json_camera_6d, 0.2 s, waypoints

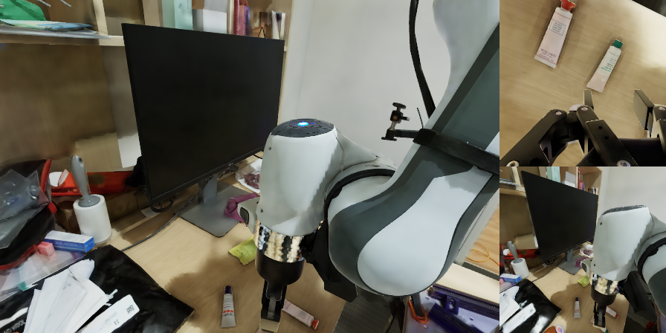R 37 259 448, -7 89 44, -22 42 -88, 44. Camera 507, 8 -89 -45
{"arm": {"position": [0.037, 0.259, 0.448], "rotation": [0.973, 0.161, -0.166, -0.220, 0.419, -0.881], "gripper": 0.044}}

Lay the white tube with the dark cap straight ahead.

{"arm": {"position": [0.020, 0.232, 0.458], "rotation": [0.974, -0.077, 0.213, 0.225, 0.456, -0.861], "gripper": 0.043}}
